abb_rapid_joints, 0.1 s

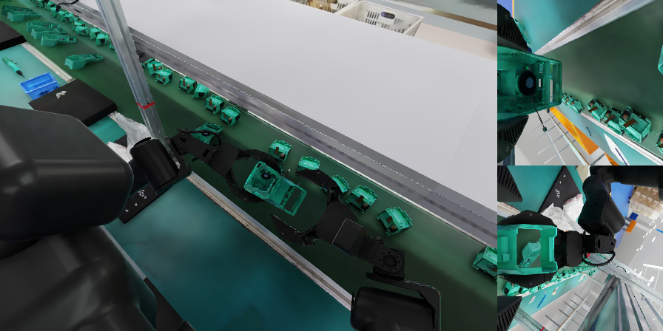R joints -4 -52 8 -109 -32 -18 69, 381 -108 262, 3 98 -19, 87 7 49, 108. L joints -12 20 -28 -136 157 -34 61, 409 -68 209, 30 -88 -37, 87 8 49, 80. Camera 91 -263 764, 47 41 -78, 66 -76 0
T_ROB_R: MoveAbsJ [-3.5,-52.3,8.0,-109.4,-32.3,-18.2,69.3], vmax, fine, tool0;
T_ROB_R: g_MoveTo 107.8;
T_ROB_L: MoveAbsJ [-11.5,20.1,-28.3,-135.9,156.9,-34.4,61.3], vmax, fine, tool0;
T_ROB_L: g_MoveTo 79.9;

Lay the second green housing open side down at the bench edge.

T_ROB_R: MoveAbsJ [-4.0,-52.5,8.4,-109.3,-32.5,-18.2,69.6], vmax, fine, tool0;
T_ROB_L: g_MoveTo 38.8;
